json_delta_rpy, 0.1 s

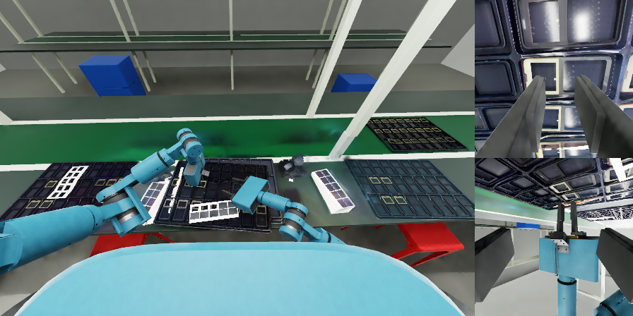R 440 28 160, 53 76 -37, -82 57 0, 67. L 513 184 90, 0 0 -100, -99 11 0, 23. Base. Head 0 48. Camera 63 2 770, 66 -1 -75, -1 -100 0

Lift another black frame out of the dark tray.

{"left": {"grip": 0.33}}
